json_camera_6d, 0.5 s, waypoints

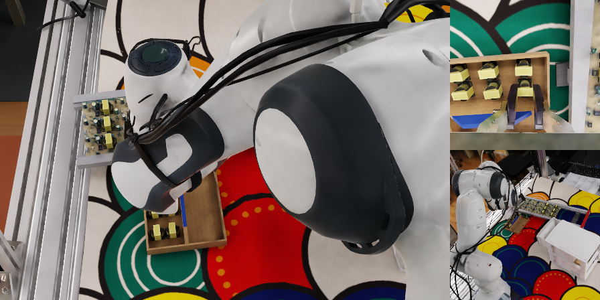R -98 59 989, -3 54 84, -6 -84 54, 17. Camera 892, 2 -54 -84
{"arm": {"position": [-0.098, 0.059, 0.989], "rotation": [-0.998, 0.038, -0.057, -0.063, -0.838, 0.542], "gripper": 0.017}}

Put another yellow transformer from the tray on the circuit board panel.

{"arm": {"position": [-0.097, 0.036, 0.955], "rotation": [-0.998, 0.039, -0.057, -0.064, -0.838, 0.541], "gripper": 0.011}}
